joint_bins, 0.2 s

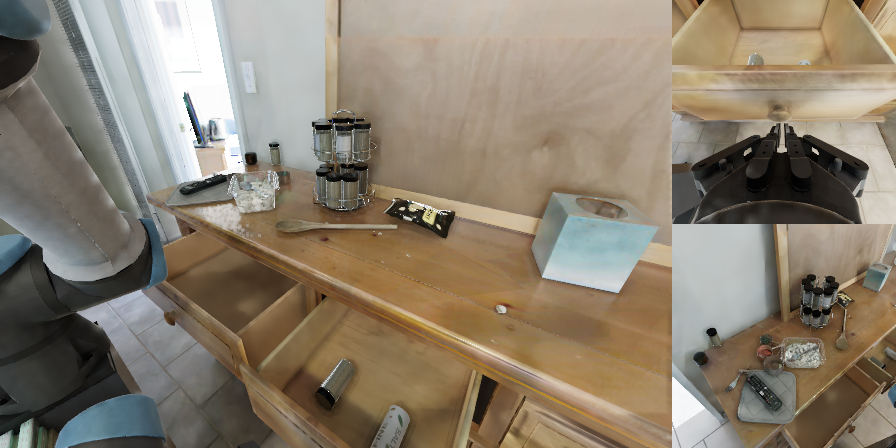R joints -282 -54 135 -155 -53 -117, 203 -403 -184, 63 9 -77, 16 -99 1, 8. Camera 132 -546 337, 62 62 -48, 70 -72 -2

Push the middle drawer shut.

134 129 128 122 130 135 23
